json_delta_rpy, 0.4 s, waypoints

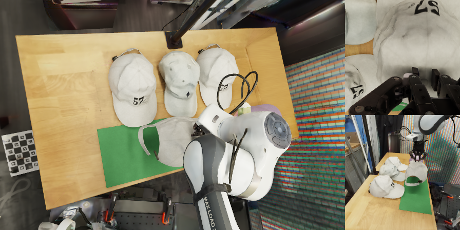R 456 -42 221, -3 0 -100, -97 -23 3, 17. Camera 383 292 886, 19 -35 -92, 15 -91 38

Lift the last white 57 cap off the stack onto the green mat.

{"arm": {"position": {"x": -42.7, "y": 72.7, "z": -45.5}, "rotation": {"roll": 0.1, "pitch": -1.5, "yaw": -5.6}, "grip": 0.00}}
